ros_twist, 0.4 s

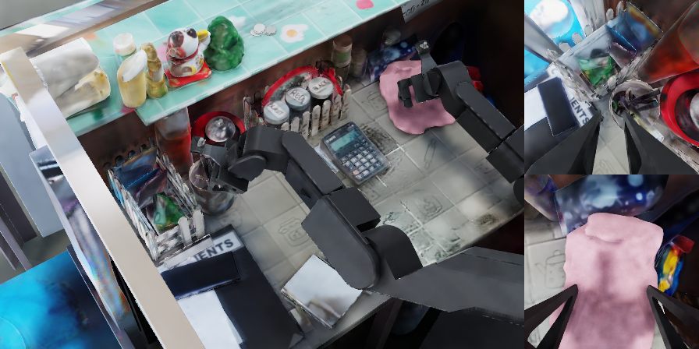R 494 -357 32, 42 -30 -85, -56 -83 2, 99. L 689 202 129, 50 27 -83, 47 -88 0, 32. Camera 155 756 1267, 34 -46 -82, -81 -59 0

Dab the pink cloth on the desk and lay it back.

right_twist: {linear: {x: 0.001, y: -0.002, z: -0.021}, angular: {x: 0.00, y: 0.00, z: 0.00}}
right_gripper: {position: 0.100}
left_twist: {linear: {x: 0.025, y: 0.014, z: -0.049}, angular: {x: 0.01, y: -0.01, z: 0.02}}
left_gripper: {position: 0.033}
